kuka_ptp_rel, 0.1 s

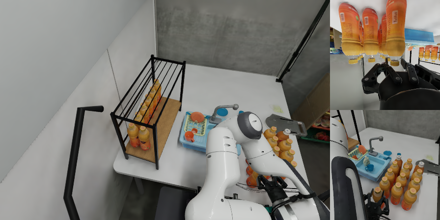R joints 4 80 -60 -151 144 43 -148, 317 -292 195, 96 16 -23, -17 99 1, 52. Camera -149 173 1152, 65 9 -76, 13 -99 0

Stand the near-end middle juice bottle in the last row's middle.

PTP_REL {A1 0.00, A2 -0.12, A3 -0.05, A4 -0.05, A5 -0.14, A6 0.05, A7 -0.08}
GRIP(52.2)
